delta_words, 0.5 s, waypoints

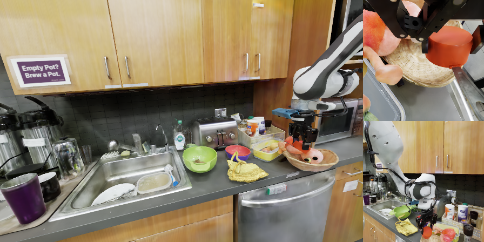R 536 278 544, -1 100 -3, -20 -3 -98, 59. Camera 409, -2 21 98, 100 8 0

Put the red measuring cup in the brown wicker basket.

R right 18 up 9 away 10 tipaway 1 ccw 2 tipright 1 close 40
